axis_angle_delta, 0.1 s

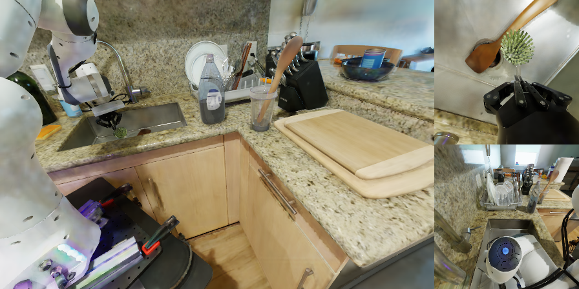R 396 561 81, 6 9 -99, -97 23 -4, 6. Camera 53 -431 516, 65 53 -55, 59 -80 -7

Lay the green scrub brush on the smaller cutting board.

position: -0.1 0.0 0.2; rotation: 0.97 -0.21 -0.09 0.4; gripper: 0.0
